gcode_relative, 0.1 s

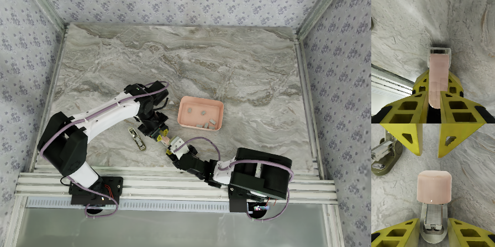R 155 17 17, 56 64 -52, 75 -66 0, 26. L 187 57 72, -32 -31 -90, 74 -67 -3, 10. Camera -31 -37 909, 31 0 -95, 3 -100 0

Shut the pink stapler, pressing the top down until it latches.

T1 G91 G1 X0.0 Y0.0 Z0.0 A0.0 B0.0 C0.0 S0.0
T2 G91 G1 X-2.7 Y-2.6 Z-2.7 A-0.2 B0.3 C0.2 S8.6
